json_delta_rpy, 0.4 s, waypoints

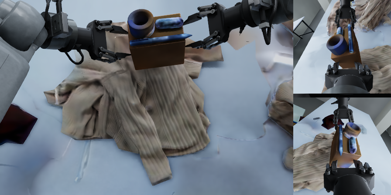R 587 188 262, 15 76 -64, 92 13 37, 59. L 565 343 260, 36 -61 -70, -92 -12 -37, 59. Camera 150 208 855, 40 12 -91, 5 -99 -11

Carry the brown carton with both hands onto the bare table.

{"right": {"position": {"x": -68.7, "y": -31.7, "z": 4.3}, "rotation": {"roll": 1.2, "pitch": 0.2, "yaw": -0.1}, "grip": 0.65}, "left": {"position": {"x": -60.6, "y": -45.2, "z": 0.4}, "rotation": {"roll": -0.9, "pitch": -0.2, "yaw": -2.4}, "grip": 0.65}}
